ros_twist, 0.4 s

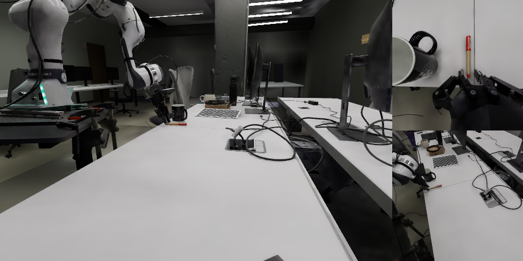R 441 315 20, 38 -13 -92, -31 -95 0, 37. Camera 507 -928 288, 8 96 -25, 100 -8 -1

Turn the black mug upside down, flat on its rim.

twist: {linear: {x: -0.023, y: 0.010, z: 0.046}, angular: {x: -0.11, y: -0.31, z: 0.00}}
gripper: {position: 0.087}
